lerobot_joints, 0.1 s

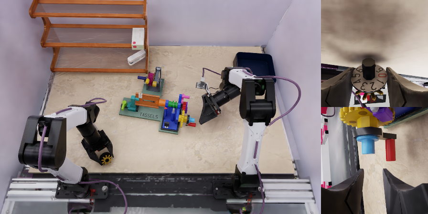R joints 1 130 89 -93 -58 -75, 273 -172 78, -39 84 -38, 55 -12 -83, 29. L joints -5 91 39 -55 14 -39, 125 230 17, -30 -22 -93, 59 -81 0, 49. Camera -154 12 966, 48 -1 -88, 0 -100 1
{"right_j1.pos": 1.1, "right_j2.pos": 130.0, "right_j3.pos": 89.4, "right_j4.pos": -92.7, "right_j5.pos": -57.9, "right_j6.pos": -75.4, "right_grip.pos": 32, "left_j1.pos": -5.1, "left_j2.pos": 90.5, "left_j3.pos": 39.1, "left_j4.pos": -54.6, "left_j5.pos": 14.0, "left_j6.pos": -39.0, "left_grip.pos": 55}

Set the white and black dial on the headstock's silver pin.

{"right_j1.pos": 2.1, "right_j2.pos": 98.6, "right_j3.pos": 62.2, "right_j4.pos": -64.8, "right_j5.pos": -55.9, "right_j6.pos": -41.5, "right_grip.pos": 32, "left_j1.pos": -13.8, "left_j2.pos": 79.7, "left_j3.pos": 35.7, "left_j4.pos": -45.2, "left_j5.pos": 19.1, "left_j6.pos": -32.5, "left_grip.pos": 7}
